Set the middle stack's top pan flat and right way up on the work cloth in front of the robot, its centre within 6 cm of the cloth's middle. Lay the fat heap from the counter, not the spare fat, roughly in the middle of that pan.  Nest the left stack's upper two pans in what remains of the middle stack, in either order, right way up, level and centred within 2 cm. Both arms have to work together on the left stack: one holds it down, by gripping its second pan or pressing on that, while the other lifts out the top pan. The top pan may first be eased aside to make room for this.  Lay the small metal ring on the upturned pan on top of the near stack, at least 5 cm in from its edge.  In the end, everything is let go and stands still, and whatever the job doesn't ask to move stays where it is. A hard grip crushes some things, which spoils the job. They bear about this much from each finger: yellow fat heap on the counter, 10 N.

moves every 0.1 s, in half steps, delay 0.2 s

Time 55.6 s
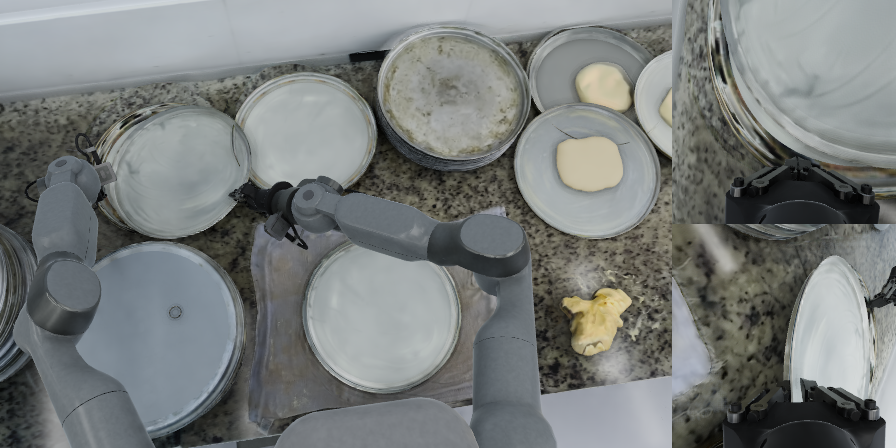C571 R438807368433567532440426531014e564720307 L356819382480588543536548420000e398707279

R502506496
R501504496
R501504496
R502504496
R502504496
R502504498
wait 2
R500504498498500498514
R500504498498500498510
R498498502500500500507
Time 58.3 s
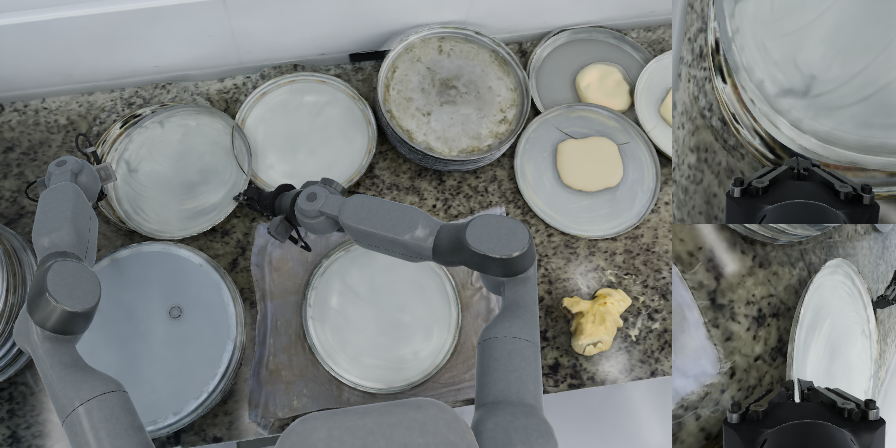C571 R440807366434568531439427531008e567719307 L356819382480588543536548420000e398707279

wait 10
R502488500
R502476500
R510456497
R517442494
R525426495
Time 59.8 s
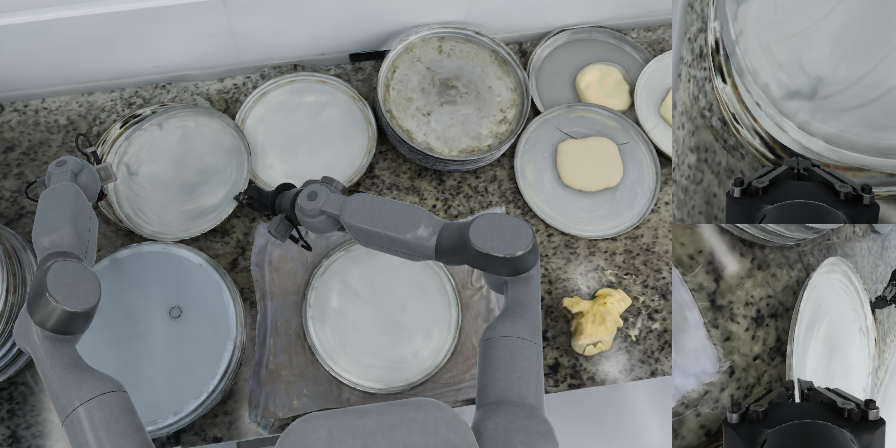C571 R440804365434569531439427531008e568717307 L356819382480588543536548420000e398707279

R529414496
R527410495
R523410497
R510444499
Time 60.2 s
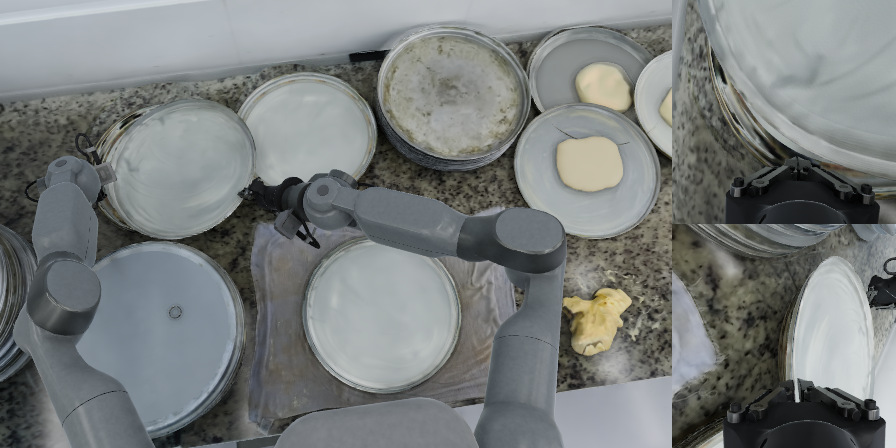C571 R445791363434569531439428532008e576711308 L356819382480588543536548420000e398707279

R501476504
hold
hold
hold
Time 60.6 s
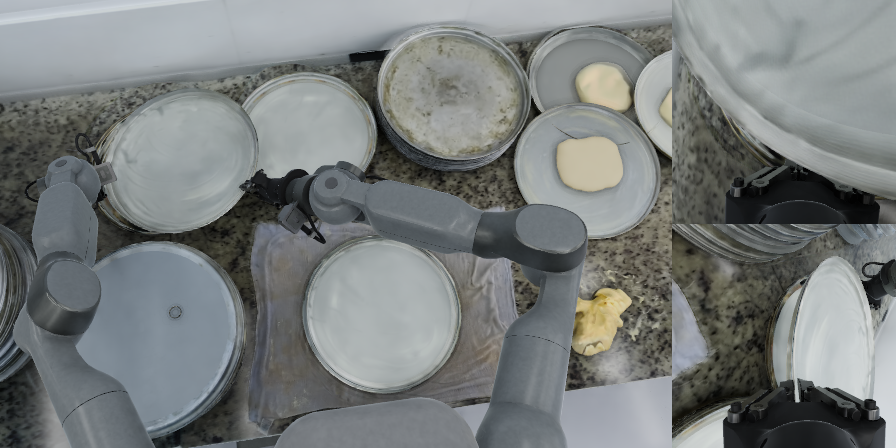C571 R447781363434568531439427531008e580706307 L356819382480588543536548420000e397706278

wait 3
L491484493e487486494
L468434480496498499500e457448476
L449368475496498498500e426410452
L445310491e414392430
L469308502510500497500e425404426
L495360509512502498500e453436443
